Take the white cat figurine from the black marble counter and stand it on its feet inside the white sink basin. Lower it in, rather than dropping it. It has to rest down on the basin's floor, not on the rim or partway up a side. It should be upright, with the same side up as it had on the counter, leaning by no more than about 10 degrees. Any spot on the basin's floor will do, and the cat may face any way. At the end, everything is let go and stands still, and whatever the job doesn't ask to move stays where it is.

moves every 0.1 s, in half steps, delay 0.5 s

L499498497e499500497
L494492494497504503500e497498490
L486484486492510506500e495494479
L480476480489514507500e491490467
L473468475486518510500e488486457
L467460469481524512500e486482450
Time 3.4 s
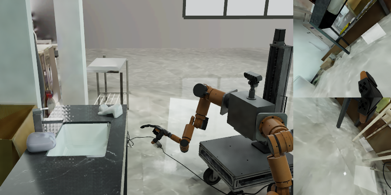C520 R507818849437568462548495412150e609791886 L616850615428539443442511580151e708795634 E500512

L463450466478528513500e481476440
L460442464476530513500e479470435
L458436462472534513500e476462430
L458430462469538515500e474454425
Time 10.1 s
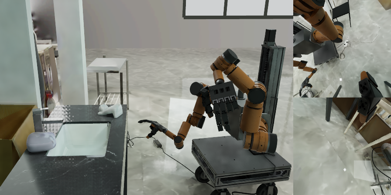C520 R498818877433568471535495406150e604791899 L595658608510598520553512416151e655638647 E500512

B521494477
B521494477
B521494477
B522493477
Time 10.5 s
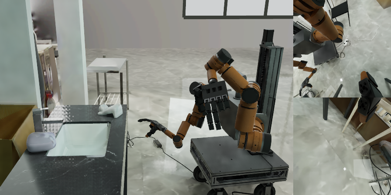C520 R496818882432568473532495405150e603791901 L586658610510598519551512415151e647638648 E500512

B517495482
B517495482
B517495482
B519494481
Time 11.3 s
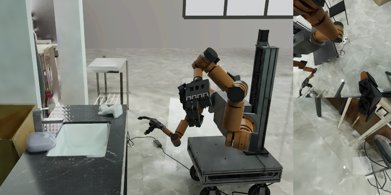C520 R494818896430568478525495403150e601791907 L565658618511598519545512411151e628638652 E500512

B521494477
B521494477
B521494477
B517495482
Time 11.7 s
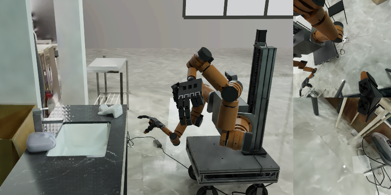C520 R493818902430568480522495403150e601791910 L555658623512598518542512410151e620638654 E500512

B517495482
B518495481
B519495480
B521494479
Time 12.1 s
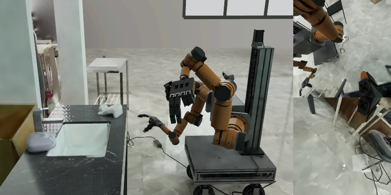C520 R492818909429568483519495402150e600791913 L544658628513598518539512409151e611638657 E500512

B522494478
B522494478
B522494478
B522494477
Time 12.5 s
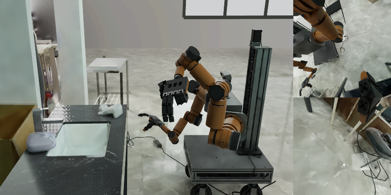C520 R492818914429568484517495402150e600791915 L537658631513598517537512408151e604638659 E500512

B522494477
B522494477
B522494477
B522494477
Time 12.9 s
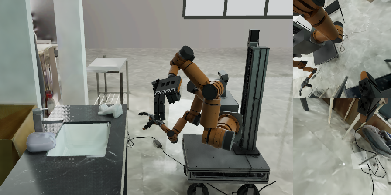C520 R492818920428568487513495401150e600791919 L527658637514598517534512406151e595638662 E500512

B522494477
B522494477
B521494477
B521494477
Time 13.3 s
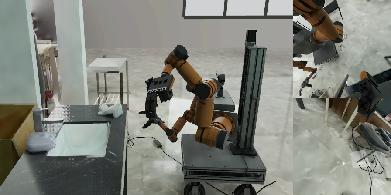C520 R491818927428568489510495401150e599791922 L517658643514598516530512405151e586638666 E500512

B521494477
B522494477
B517496482
B517496482
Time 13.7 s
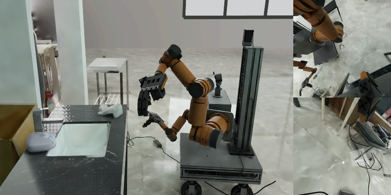C520 R492818935427568492506495400150e599791925 L507658649515598516527512404151e577638670 E500512

B518496482
B519495481
B521494479
B522494478
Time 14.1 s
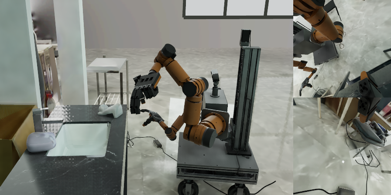C520 R492818942427568495503495400150e600791929 L497658656515598515523512403151e568638674 E500512

B517496483
B517496483
B518496482
B519495480
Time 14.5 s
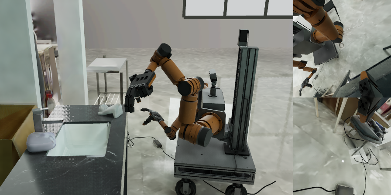C520 R493818948427568497500495400150e600791931 L490658662516598515521512403151e561638678 E500512

B522494479
B518495483
B518496482
B518496481
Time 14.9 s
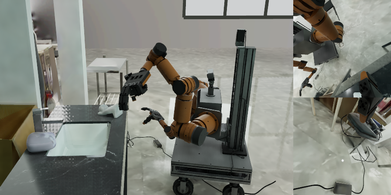C520 R494818953427568499497495400150e600791934 L483658667516598515518512402151e553638682 E500512

B519496480
B521495479
B522495478
B522494478
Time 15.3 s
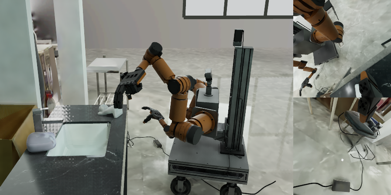C520 R494818959427568501494495400150e600791937 L475658674517598514515512402151e546638686 E500512

B522494478
B522494478
B522495477
B522495477
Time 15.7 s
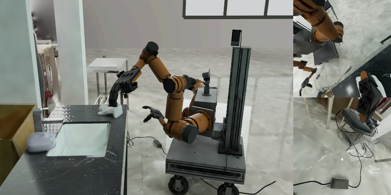C520 R495818964427568503492495400150e600791939 L468658679517598514512512401151e540638690 E500512

B522495477
B522495477
B522495477
B517496482
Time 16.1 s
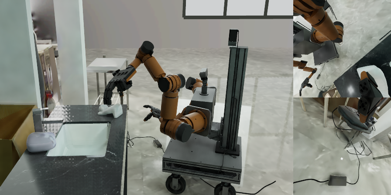C520 R496818971427568505488495401150e601791942 L460658687517598513509512401151e532638695 E500512

B512497487
B508499491
B505499495
hold
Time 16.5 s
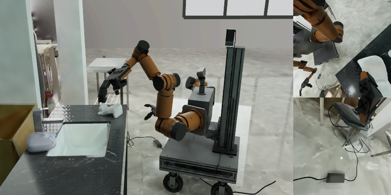C520 R498818979427568508484495401150e601791946 L451658697518598512505512401151e524638701 E500512

hold
hold
hold
hold
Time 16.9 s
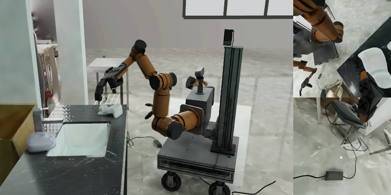C520 R500818982427568510482495402150e602791947 L447658701518598512503512401151e519638705 E500512

L501510510
L503520520
L503538520497498497500
L502552518496498495500
L502554512
L501554504e519498500
L502552499e523496500
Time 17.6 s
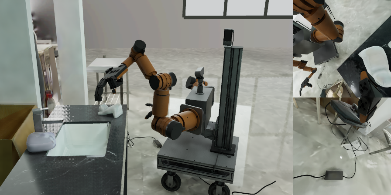C520 R500818983427568510482495402150e602791948 L447660704518598512503512401151e519638705 E500512

L503552497
L502548499
L502542499
L502532499499500498487
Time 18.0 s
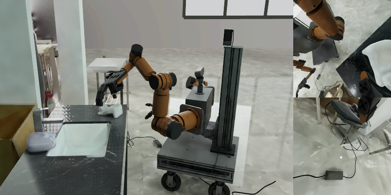C520 R500818983427568510482495402150e602791948 L447670707520597511504510401151e519638705 E500512

L500526500499500498487
L500514500
Le510500505
Le509500507
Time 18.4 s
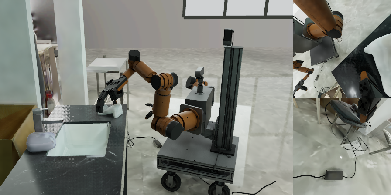C520 R500818983427568510482495402150e602791948 L447681707520597511505510401151e522638704 E500512

hold
hold
hold
L498498494501500502476
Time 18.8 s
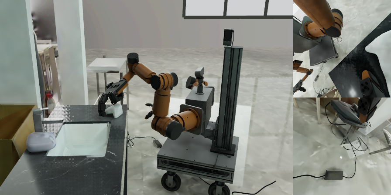C520 R500818983427568510482495402150e602791948 L447685707520597511504510401138e521638704 E500512

L499498490501500502476
L500500489500500500480
L499500490500500500481
L497500492501500502481
L500500494502500499482
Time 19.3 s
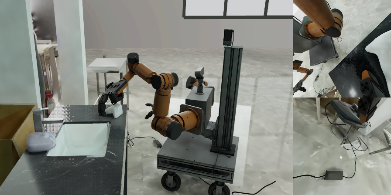C520 R500818983427568510482495402150e602791948 L447685706520597511504510401115e522638704 E500512

L501498497502500499485
L500500500500500500490
hold
hold
